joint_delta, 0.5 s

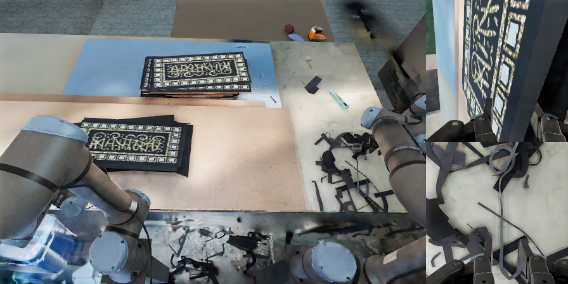R joints -111 -100 -105 -64 90 -9, 446 -662 158, 0 1 -100, -23 -97 -1, 31. L joints -11 -100 -140 -175 320 -44, 386 572 62, 82 22 -52, -50 -14 -85, 40. Camera -99 45 1055, 53 -1 -85, 3 -100 3

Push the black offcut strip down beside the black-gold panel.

R500500500500500500499 L594493471427548634499
